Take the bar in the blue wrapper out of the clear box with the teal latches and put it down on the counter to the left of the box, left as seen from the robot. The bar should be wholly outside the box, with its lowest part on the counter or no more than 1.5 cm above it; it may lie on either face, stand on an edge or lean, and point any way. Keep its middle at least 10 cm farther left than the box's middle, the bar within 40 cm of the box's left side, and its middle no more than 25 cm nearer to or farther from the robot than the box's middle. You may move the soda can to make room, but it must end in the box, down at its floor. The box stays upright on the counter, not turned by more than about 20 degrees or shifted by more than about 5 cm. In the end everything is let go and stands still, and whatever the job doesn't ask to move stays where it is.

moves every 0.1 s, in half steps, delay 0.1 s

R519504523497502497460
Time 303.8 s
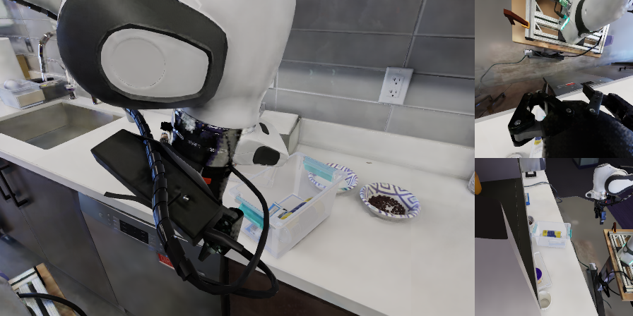C530 R482578324471595507422472556088e398477271

R540510545498506494460
R558514566495508491460
R551512562495508494460
R556512568493508495463
R562512571495510494472
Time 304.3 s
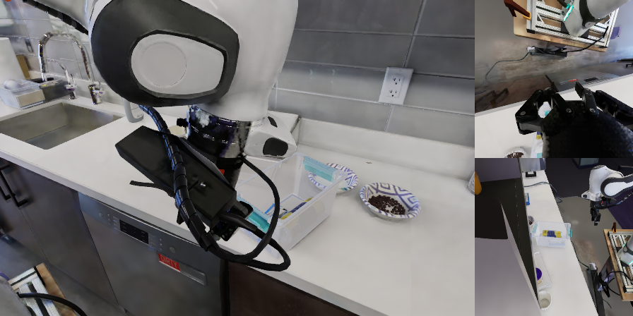C530 R488580331475597506422477558047e404474276

R569512580494512492482
R558510566495510494491
R558510569495512494500
R563512573495512494500
R568512579495512491500
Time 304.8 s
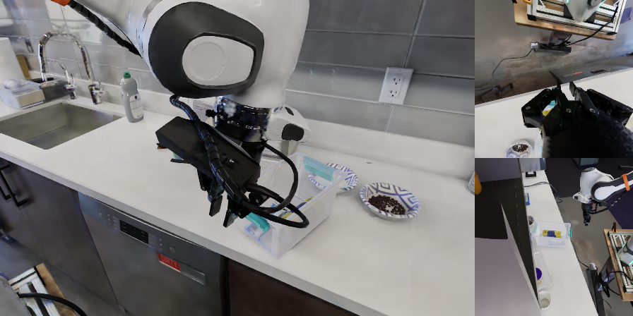C530 R497582341480598504424482562029e413471284

R556510568495510494500
R558514569495510494500
R561514574495512494500
R569514580495514491500
R556512568495512494500
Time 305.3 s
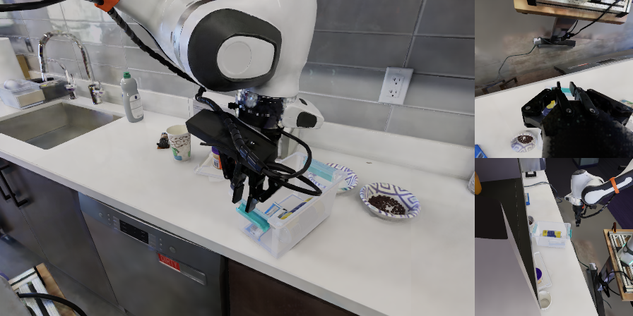C530 R507584352486599501426488566029e422470294

R559514571495510494500
R563516575496512493500
R566516580496512493500
R558514569498510494500
R551514564498510494500
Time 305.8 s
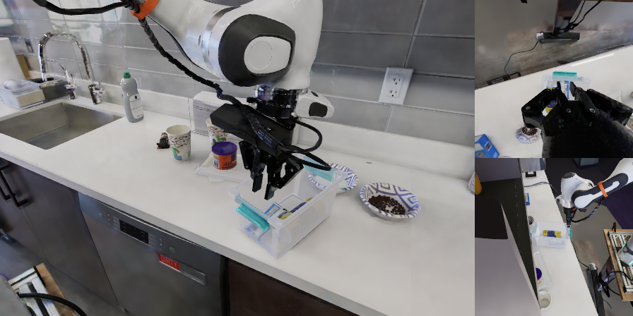C530 R518586365491600498428495570029e431471305

R547512557498510494500
R541510552499510496500
R536508546499508496500
R532508541500508497500
R527506535500506497500
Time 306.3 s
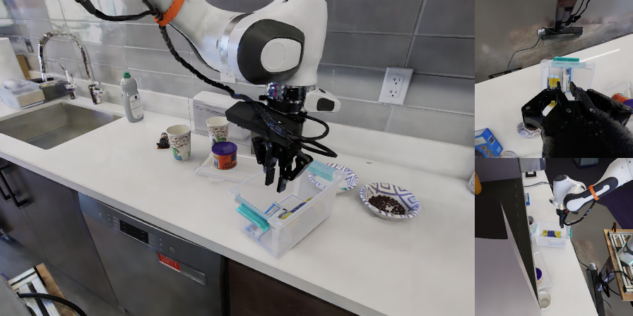C530 R523588371494600497430498572029e436473312

R522506533500506497500
R520506530500506497500
R518506532500506497500
R519506529500506497500
R516504526
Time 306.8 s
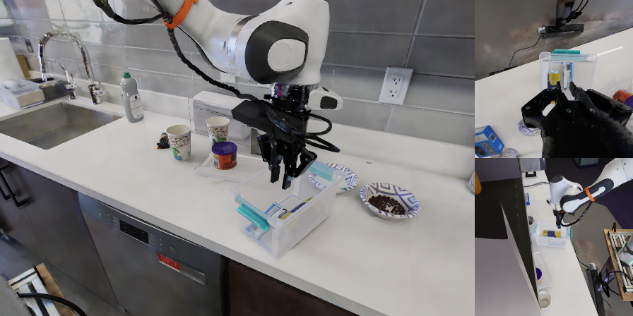C530 R527589374495600496431500573029e438474316

R512504521
R508502516
R506502513
R505500512
R503502510
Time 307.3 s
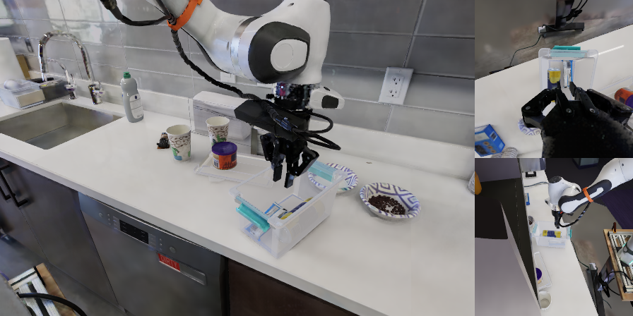C530 R528589376496600496432501574029e440475317

R502502509
R499502506
hold
hold
hold
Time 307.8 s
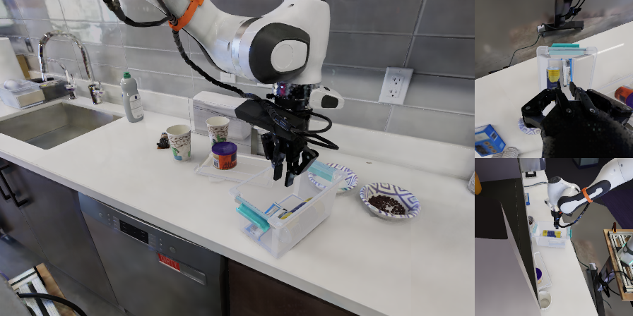C530 R528589377496600496433500574029e440475318

hold
R480520488497500505500
R461540478492498509500
R446558469490498513500
R443576466489498512500
R449586470492498509500
R462574477497500505500
R471578480
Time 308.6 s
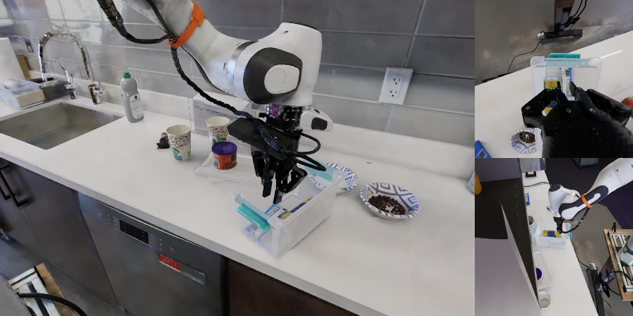C530 R522600374490599491433500574029e442476320

R477582482
R483564486
R484562487
R485560489
R497550500505496496500
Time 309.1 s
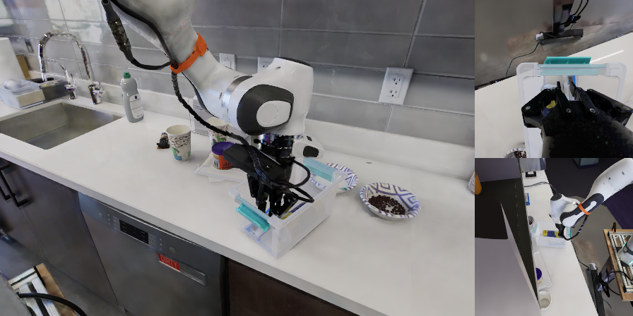C530 R519615372490599491434500575029e445479325

R509540511508496494500
R521524519512494490500
R528514524513494487500
R507508518519494497500
R485504510523494509500
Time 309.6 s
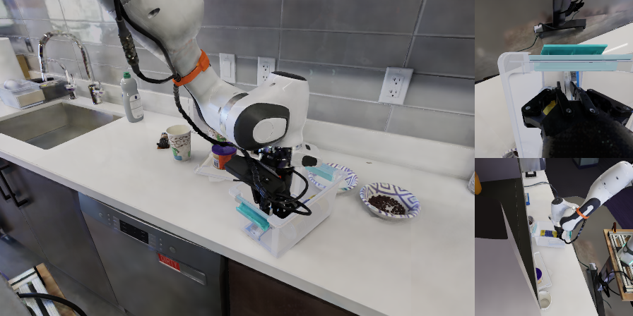C530 R522619376495600496435500576029e447481327

R473506502524494516500
R472508495523492518500
R477514491516492513500
R481518490509492508500
R484522490504492505500
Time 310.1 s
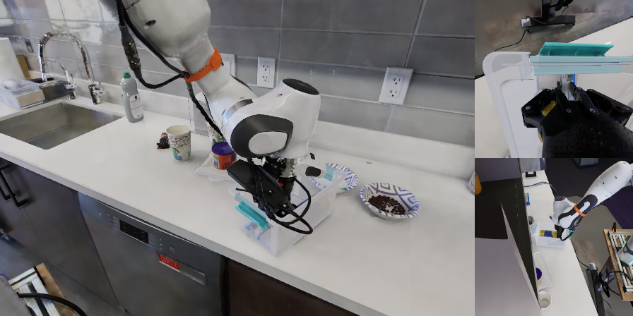C530 R521621378488599508435486575029e449481326

R485518492503492503500
R488518492501494502500
R491518492503494500500
R492520491503494500500
R492522491503494500500
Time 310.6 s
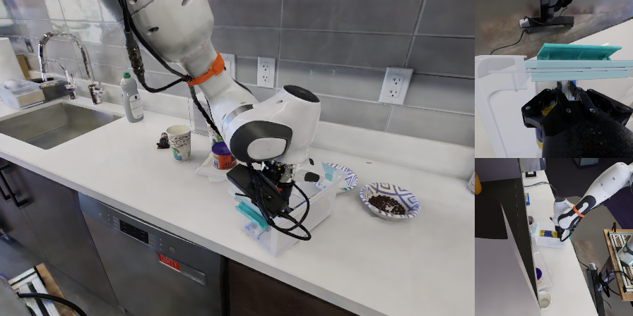C530 R520623378487599509435485575029e450482327

R492520491503494500500
R491520489501494502500
R491520489500494500471
R491520489500492500471
R491520486500494500474
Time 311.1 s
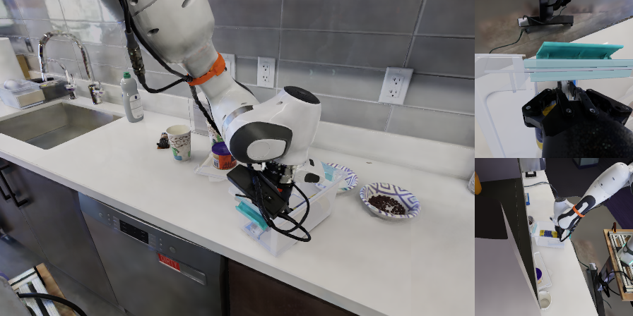C530 R520624379487599510435484575017e450482327

R493520485500494500483
R491518486498494501491
R491516486498496501491
R491516486498496501491
R491516486
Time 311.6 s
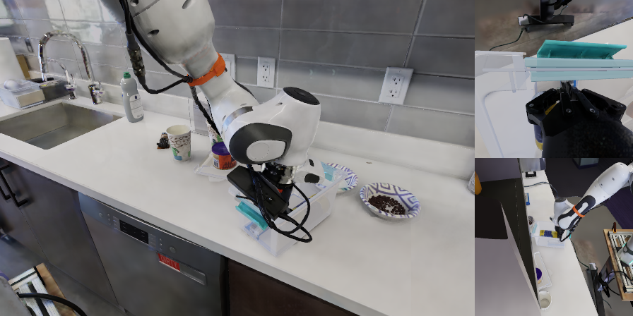C530 R520624378487599510434484573009e450482327

R491516486
R491516486
R491516486
R491516486
R491516486
R491516486
R491516486
R491516486
R491516486
R491516486
R491516486
R491516486
R491516486
R491516486
R491516486
R491516486
R494490489
R495466491
R499420493
R501376494
R502334496
R499356493
R495350491
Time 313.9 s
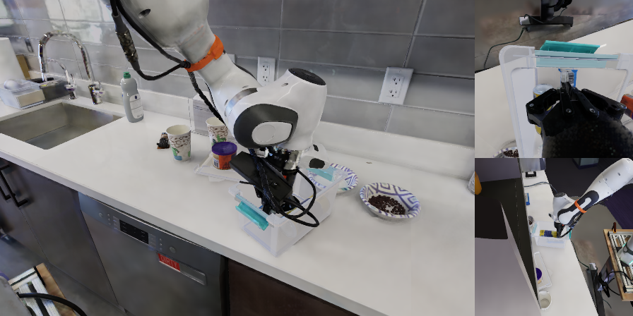C530 R521613380487598511433483572008e447479323

R476352494
R463344499494502502491
R440366509494502499491
R419396512494502499492
R405424514494502499492
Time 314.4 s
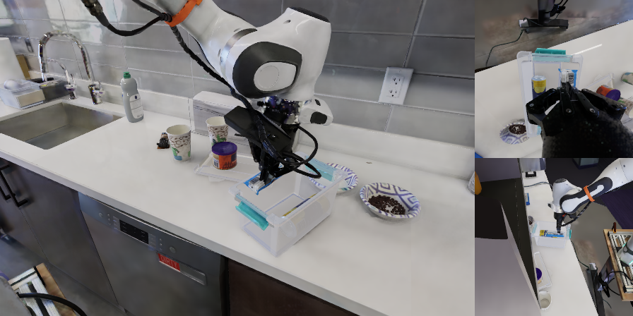C530 R516589384486598513433481572008e437473314

R422452500493502501492
R419468497492502499492
R415476498492502499492
R403478502493502498492
R421476498495502497492
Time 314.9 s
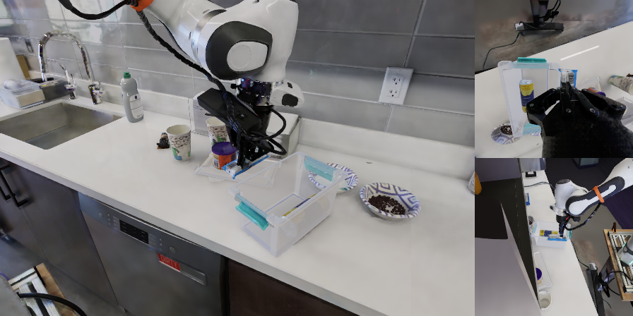C530 R502586389484598511433481572008e430471310

R422480500496502495492
R420484501496502495492
R413488508498502494492
R431488505498502494492
R434502505498504494492
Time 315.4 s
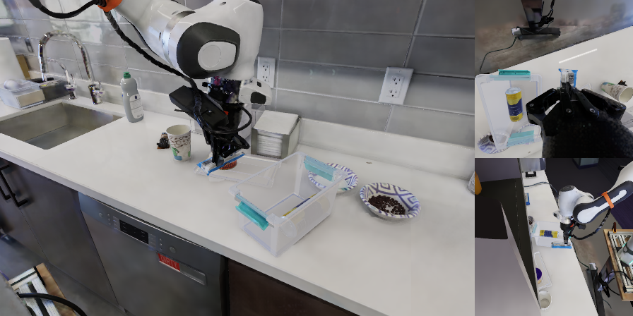C530 R489586393483598510433481571008e426470307

R437518503499504493492
R433532507501504494492
R439550504499504496492
R449562504
R463572505
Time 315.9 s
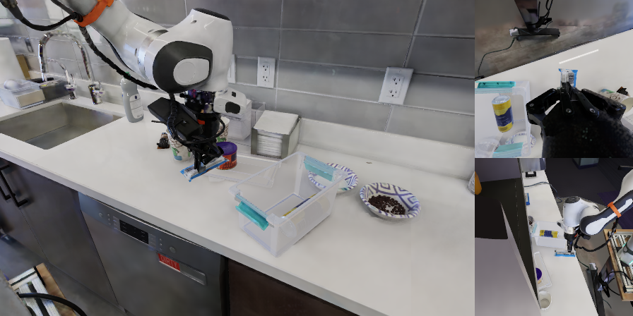C530 R477596396486599509432484571008e425471309

R477580504
R487586503
R493582504
R497558505
R497548505
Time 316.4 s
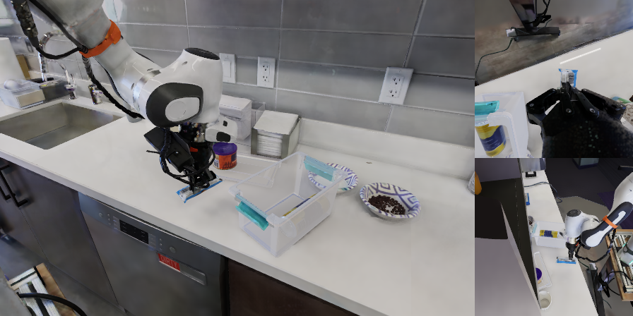C530 R474613395486599508434485573008e429472316

R498536507
R498530507
R497526505
R497520505
R497510505
